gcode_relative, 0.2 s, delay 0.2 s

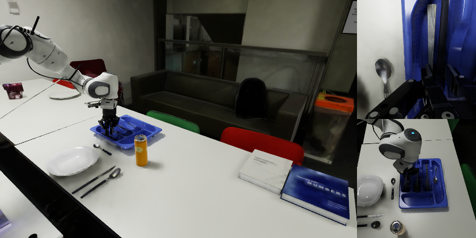R 636 78 44, -14 1 -99, 99 -4 -14, 24. Camera 9 -831 626, 75 51 -42, 57 -82 3

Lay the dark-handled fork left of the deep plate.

G91 G1 X0.3 Y-0.1 Z0.3 A0.0 B0.0 C0.0 S23.8
